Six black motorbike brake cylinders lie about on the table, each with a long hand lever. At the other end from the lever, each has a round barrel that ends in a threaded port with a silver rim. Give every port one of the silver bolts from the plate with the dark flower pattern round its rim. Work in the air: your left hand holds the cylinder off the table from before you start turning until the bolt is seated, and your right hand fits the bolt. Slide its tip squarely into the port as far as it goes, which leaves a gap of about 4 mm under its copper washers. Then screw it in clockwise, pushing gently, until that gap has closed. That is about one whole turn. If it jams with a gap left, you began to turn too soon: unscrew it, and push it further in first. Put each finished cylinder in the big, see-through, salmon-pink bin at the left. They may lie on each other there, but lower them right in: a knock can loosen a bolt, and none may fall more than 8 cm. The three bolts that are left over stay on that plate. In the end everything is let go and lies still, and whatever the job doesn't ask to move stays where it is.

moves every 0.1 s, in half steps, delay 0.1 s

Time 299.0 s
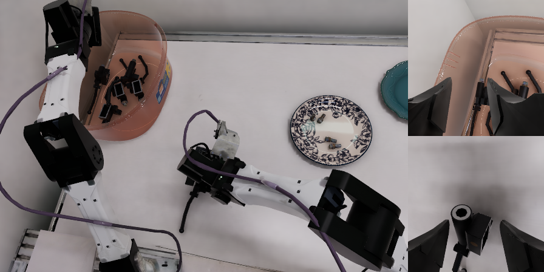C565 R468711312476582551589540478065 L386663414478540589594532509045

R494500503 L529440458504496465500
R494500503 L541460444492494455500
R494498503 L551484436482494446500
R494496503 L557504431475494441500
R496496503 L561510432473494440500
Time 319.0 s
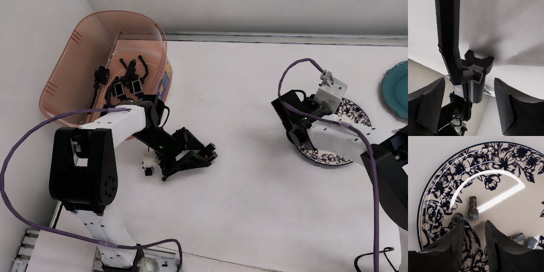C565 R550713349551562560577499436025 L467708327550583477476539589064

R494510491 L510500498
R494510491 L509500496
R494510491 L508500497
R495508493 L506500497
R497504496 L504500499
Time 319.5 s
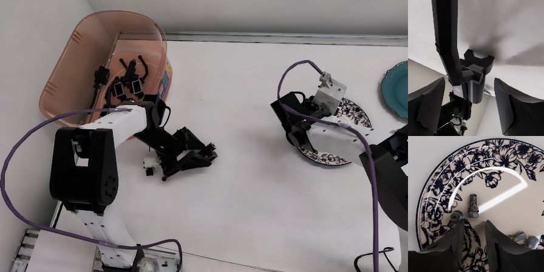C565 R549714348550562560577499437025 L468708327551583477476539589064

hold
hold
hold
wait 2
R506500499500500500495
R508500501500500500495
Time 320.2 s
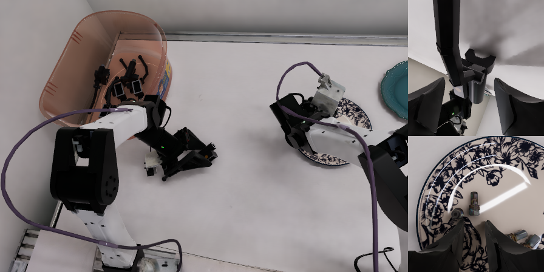C565 R549714348550562561577499437025 L468708327551583477476539589064

R511500506
R513496514
R513494518
R516496520
R518496519
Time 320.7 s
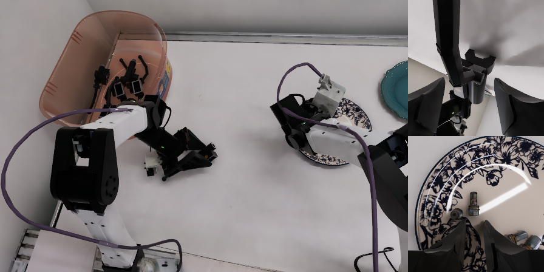C565 R549714348550562561578500437020 L468708327551583477476539589064

R516498520
R509496517
R505496515
R502494514
R502494512
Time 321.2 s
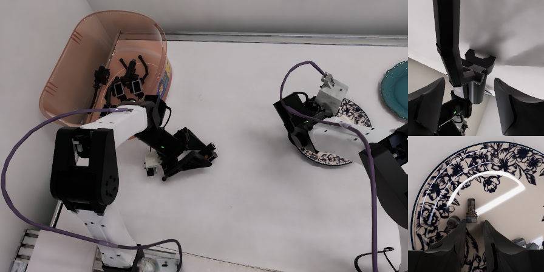C565 R551715349551561561577499437020 L468708327551583477476540589064

R502494512
R502494512
R502494512
R498494511
R494496509
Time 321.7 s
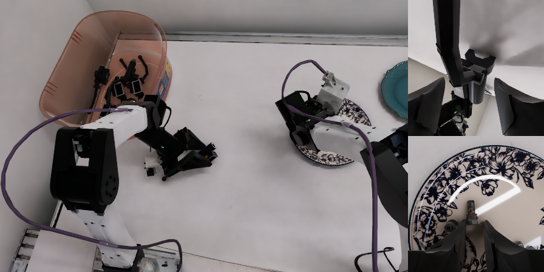C565 R553714350551561560577498436020 L468708327551583477476540589064

R491498506
R492500501
R494502499
R496500501
hold
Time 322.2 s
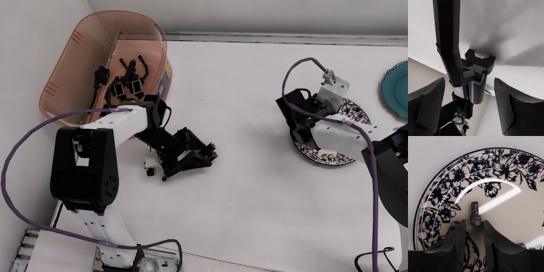C565 R552714351550562561578499437020 L468708327551583477476540589064

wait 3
R502500502
R505500505
R505500505
R505500505
R505498505
R505498503
R505498503
R505498503
R503498504
R502498502
hold
hold
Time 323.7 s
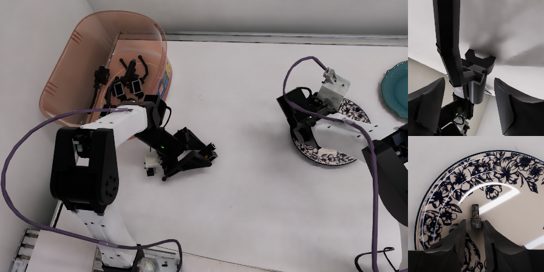C565 R552714351550562561578500437020 L468708327551583477476540589064

hold
R500500498500500500479 L500500500500500500460
R500500498500500500479 L500500500500500500460
R500500498500500500485 L500500500500500500460
R500502498500500500485 L500500500500500500460
R500500500500500500485 L500500500500500500460
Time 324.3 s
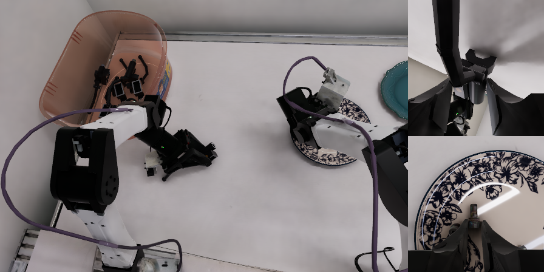C565 R552714351550562561578500437015 L468708327551583477476540589043

L500500500500500500460
R500472498 L507486493506508501490
R500444498 L516470485513514502490
R492426489501494492490 L522458478517522505490
R485410482501490486490 L526444473523526504490
R472410468503482473490 L521436472525526506490
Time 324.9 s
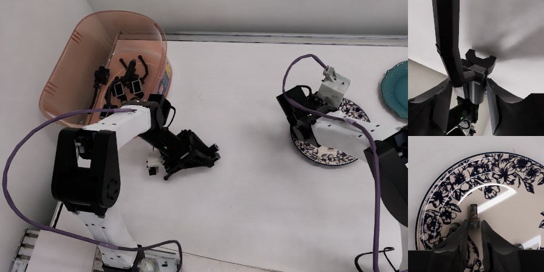C565 R552710351550562560578497438015 L472706325548585477483535592043

R462422456503478463490 L517436470523526506490
R455434445504474453490 L511444474521528506490
R462444436503474447490 L508450478521528506490
R475450431503474440490 L506454489523530506490
R480448433505476440490 L507450503529532505490
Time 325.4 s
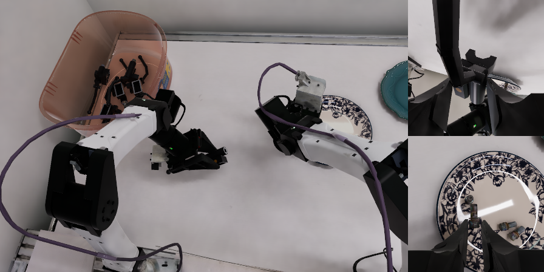C565 R541703344548554569586483453015 L475699320543588479496525597043

R478444437507476440490 L506446513533532504490
R475440441510476443490 L507446515536534506490
R473438442510476443490 L505448515536534506490
R473438442510476443490 L505448515534534506490
R471438442510476443490 L505448515536534506490
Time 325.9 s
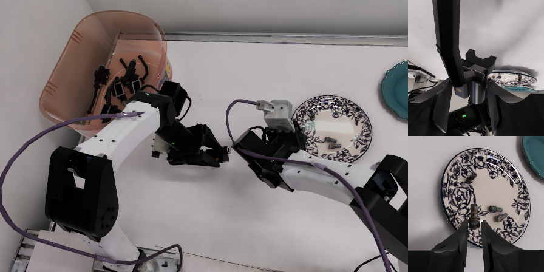C565 R532698332547538580584453473015 L477694321536592486516509598043

R473438442512474445490 L505448515536536506490
R473440440512474445490 L505448515536536506490
R471438440512476445490 L503446518535536504490
R465436443513476447490 L500446522537534503490
R465438443513476447490 L498448523537534503490
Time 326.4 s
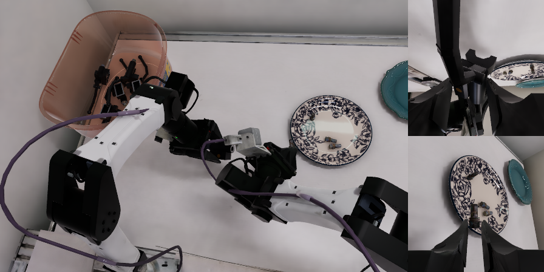C565 R523692322538524589570429489015 L479690322531595492536496593043

R469442441511476447490 L493448528538534505490
R469440441511476447490 L492450532540536505490
R463436442511476451490 L488450537540536505490
R463436440512478453490 L485454539540536505490
R461438440512478453490 L483454542540536505490
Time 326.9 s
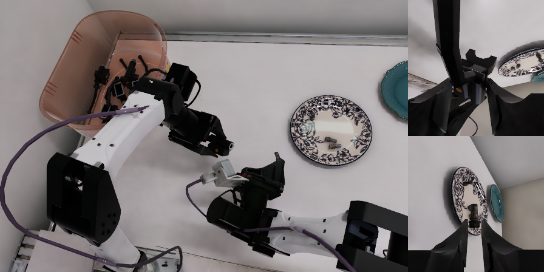C565 R515688313525514596547412500015 L478687325528596500551485584043

R461440440512478453490 L482456544540536505490
R461444440510478453490 L480456546540536505490
R460452438508478454490 L478458549540536505490
R462462448504480455490 L477458551540534505490
R464472456502480455490 L475460553540534505490
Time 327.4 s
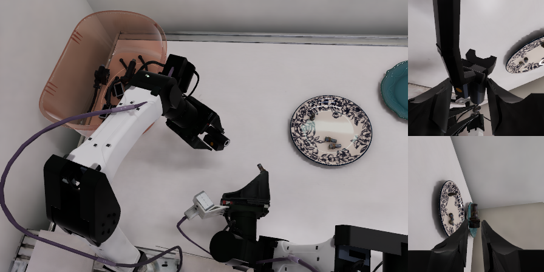C565 R503679302507504600519402502015 L476683329527596508570475567043

R467482486502488465490 L482464546533524502490
R465490510501490473490 L487468541529516501490
R457496534501494484490 L492472536524508500490
R450494552501494494490 L494472534522504498490
R449492564 L496472533520502498490
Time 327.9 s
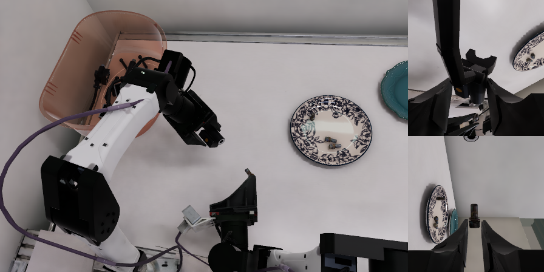C565 R496677303503502600502400502015 L474683330526596511577472557043

R451494568 L496472533520500498490
R463498543500494500490 L496472531518500499490
R464498537500492500490 L498476525516500497490
R465500533500492498490 L499480514510500498490
R464500539500494498490 L501486504506500497490
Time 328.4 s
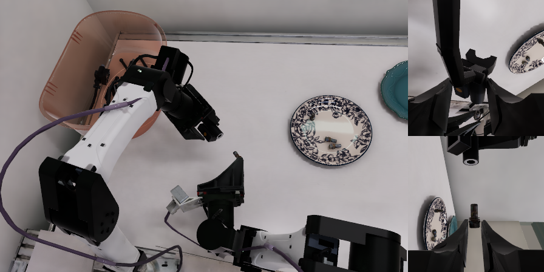C565 R490676312503502600503400502015 L473680334527595519577467555043

R471502532 L502494500
R478504526499496496490
R479504520499494496490 L502504498
R477504520498494498490 L500504498
R480502522 L500504498
